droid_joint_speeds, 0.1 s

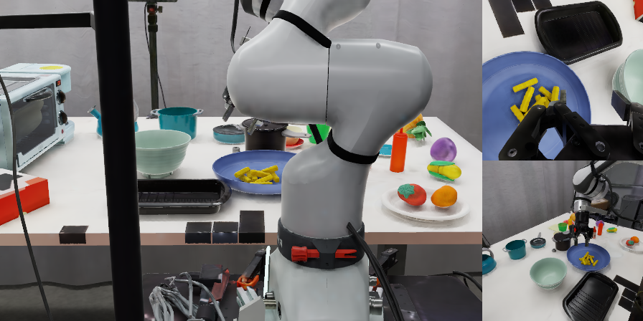R joints -7 31 8 -97 27 104 9, 566 127 136, -37 50 -78, 41 84 34, 64. Camera -755 99 480, 95 1 -31, 1 -100 0

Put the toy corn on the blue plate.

[-0.15, -0.10, -0.16, -0.02, -0.40, 0.06, -0.71, 0.27]
